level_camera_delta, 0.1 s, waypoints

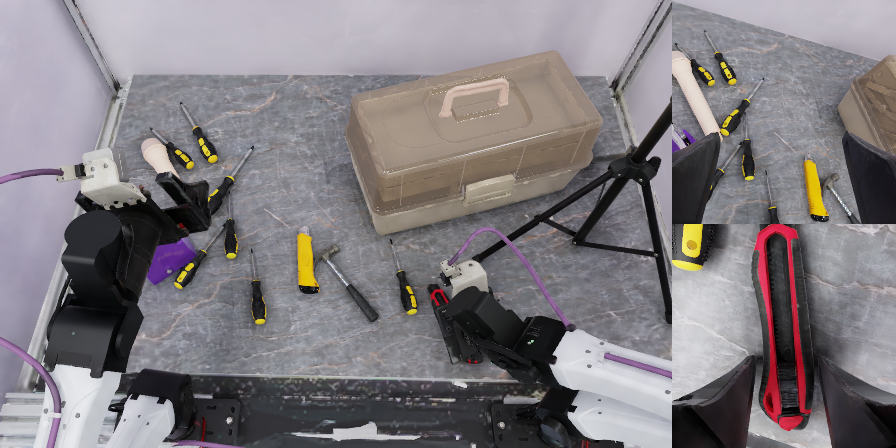R 192 943 317, -21 79 57, 93 -2 37, 49. L -249 655 432, 6 16 99, 95 -32 -1, 89. Camera 962, -2 87 50, 100 3 0

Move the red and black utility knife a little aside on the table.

R495497504502500502501 L500500500
